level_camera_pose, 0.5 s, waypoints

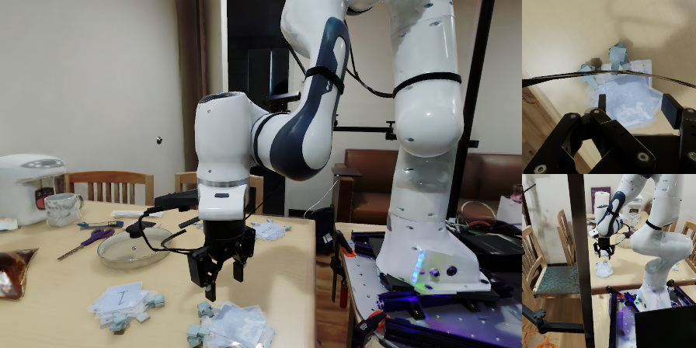R -65 319 434, -2 100 3, 64 -1 77, 66. Camera 417, 0 23 97, 100 -1 0
R484580359498600503564499577066

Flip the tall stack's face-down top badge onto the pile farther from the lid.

R472591364491599505574504567033
